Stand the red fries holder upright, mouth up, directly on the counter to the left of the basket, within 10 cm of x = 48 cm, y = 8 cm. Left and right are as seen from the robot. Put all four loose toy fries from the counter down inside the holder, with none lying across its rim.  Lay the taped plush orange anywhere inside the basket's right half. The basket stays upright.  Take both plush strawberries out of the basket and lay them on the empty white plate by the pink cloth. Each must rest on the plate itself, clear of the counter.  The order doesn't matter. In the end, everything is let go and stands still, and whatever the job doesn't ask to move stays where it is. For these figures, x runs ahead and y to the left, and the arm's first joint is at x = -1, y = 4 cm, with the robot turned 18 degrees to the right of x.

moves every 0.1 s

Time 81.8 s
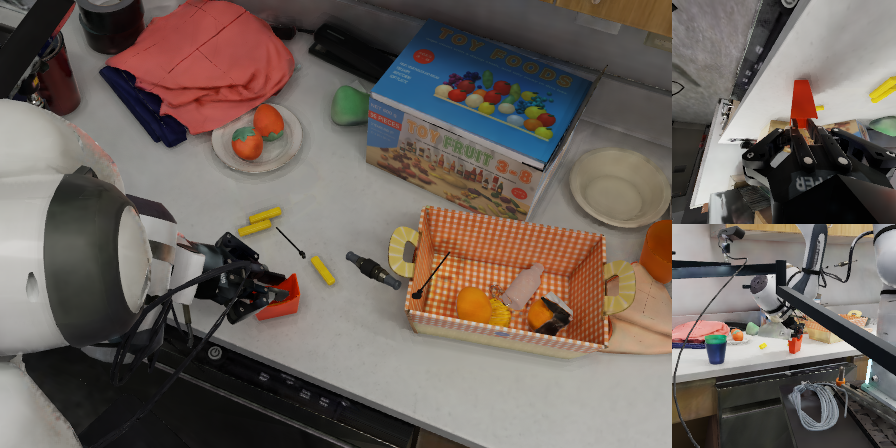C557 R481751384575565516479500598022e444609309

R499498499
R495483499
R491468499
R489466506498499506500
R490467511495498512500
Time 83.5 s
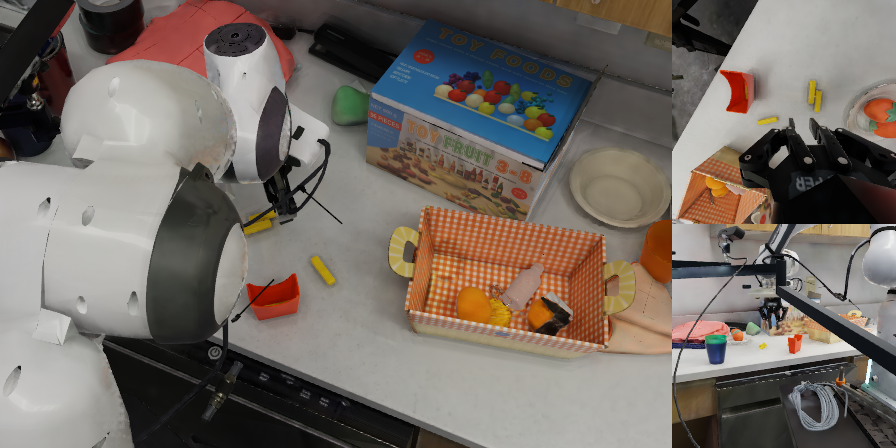C557 R481747416506600500465502594032e460616318

R489513541491494527500
R487515537491494526500
R485523528494495519500
R483527520497496513500
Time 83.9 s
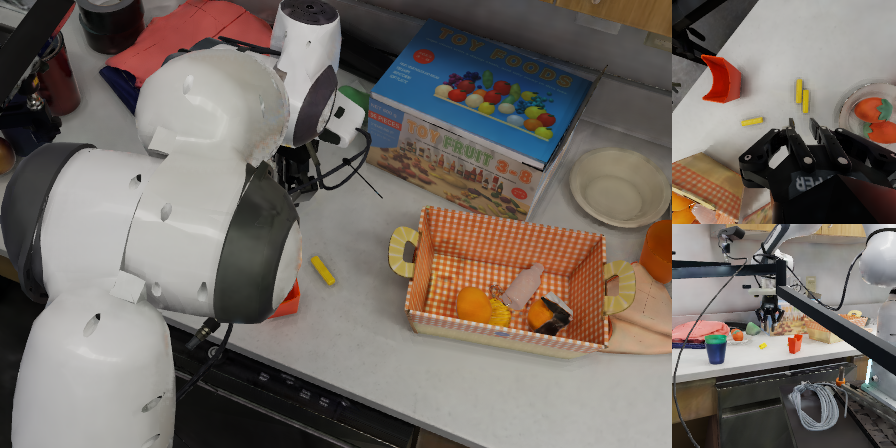C557 R482752424487599493462502593032e468626328

R480528513498497508500
R479519507499498507500
R480512506500498506500
R483508505501498505500
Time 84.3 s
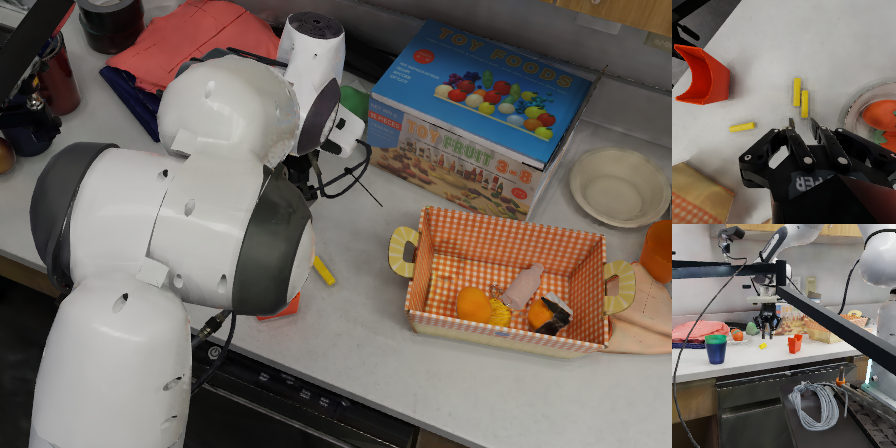C557 R480760425484598491462503592032e469631332

R484507505501498505500
R484506505501498504500
R484506504501498504500
R484507505501498504500
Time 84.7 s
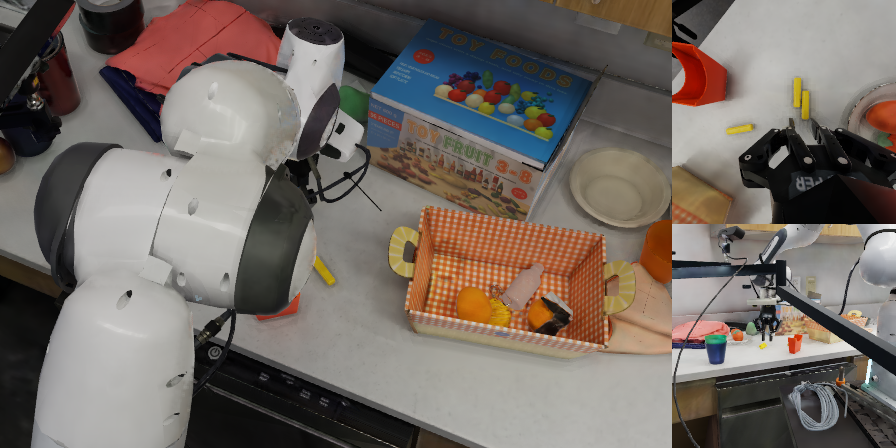C557 R480762425484598491462503592032e470633333

R484508504501498504500
R484508504501498504500
R484506504501498504500
R485502504501498504500
